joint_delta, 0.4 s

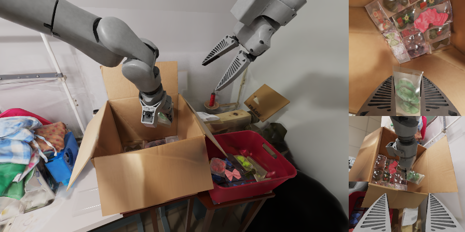R joints 105 -65 -126 -114 48 -18 66, 494 -106 535, 32 50 -80, 82 27 50, 99. L joints -90 34 136 -122 19 -10 -45, 573 63 315, 56 -10 -82, 19 98 2, 68. Base. Camera 48 28 662, 84 -3 -53, -3 -100 1

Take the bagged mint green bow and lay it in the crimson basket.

R500500500500500500500501 L467526491515653333605496 B500500500
